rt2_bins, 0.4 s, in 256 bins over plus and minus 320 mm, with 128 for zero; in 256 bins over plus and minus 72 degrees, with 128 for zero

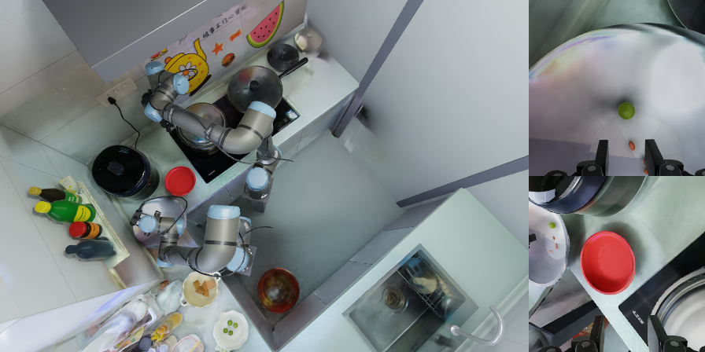R 483 -332 349, -6 47 -88, 11 -87 -47, 40. L 501 141 105, 33 -4 -94, -14 -99 -1, 33. Camera -124 130 1582, 6 -26 -96, -97 -24 0

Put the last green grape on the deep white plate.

0 128 128 128 128 128 128 138 128 128 127 129 129 128 157
